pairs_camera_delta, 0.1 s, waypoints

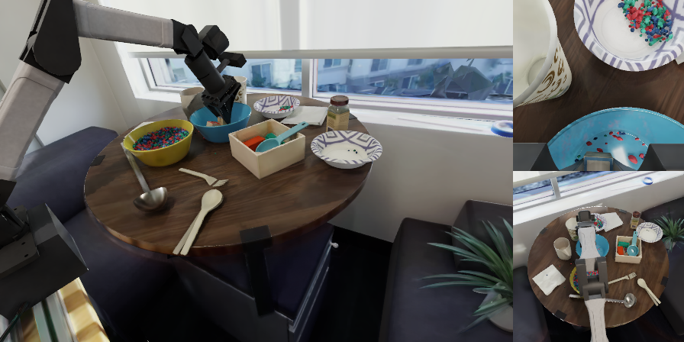R -99 -156 756, 43 50 75, 68 37 -64, 27. Camera 335, -10 -81 -58

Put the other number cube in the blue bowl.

position x=-2 y=-5 z=-1 rotation rx=+1.0 ry=+0.2 rz=-0.9 grip=-27
